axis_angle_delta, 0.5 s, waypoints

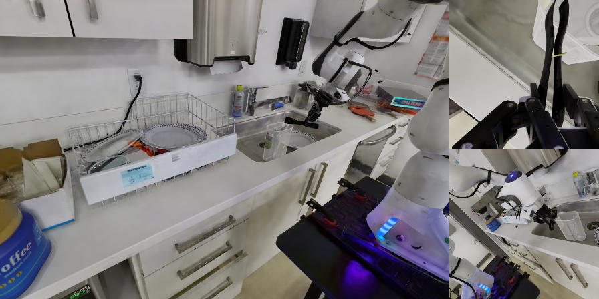R 504 -245 125, 28 21 -94, 60 -80 0, 32. Camera -29 684 532, 67 -54 -51, -59 -80 7

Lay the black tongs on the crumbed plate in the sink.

position: 3.8 -17.6 -4.1; rotation: 0.01 0.01 -1.00 37.0; gripper: 0.0
